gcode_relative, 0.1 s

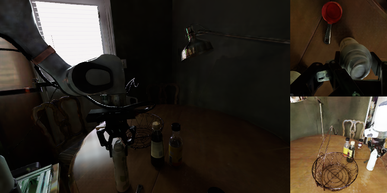R 334 -44 156, -10 -18 -98, -87 50 0, 52. Camera 233 -406 466, 51 82 -27, 84 -54 -5

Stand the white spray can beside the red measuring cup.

G91 G1 X0.0 Y0.0 Z0.0 A0.0 B-0.1 C0.0 S18.8
